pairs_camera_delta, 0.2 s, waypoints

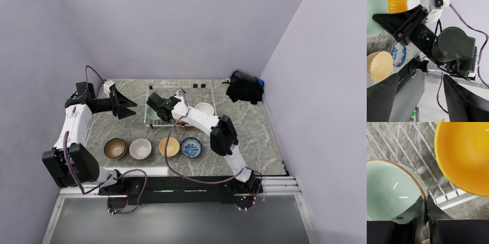R -102 -38 880, 0 -12 99, 79 61 7, 6. L -228 -64 715, 86 -19 48, 34 -49 -80, 67. Camera 855, 2 -51 -86

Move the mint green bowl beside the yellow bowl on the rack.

R: position x=+3 y=+11 z=+20 rotation rx=-3.0 ry=+0.3 rz=+0.4 grip=-6 | L: position x=+0 y=+0 z=+1 rotation rx=+0.0 ry=-0.6 rz=-0.2 grip=-1
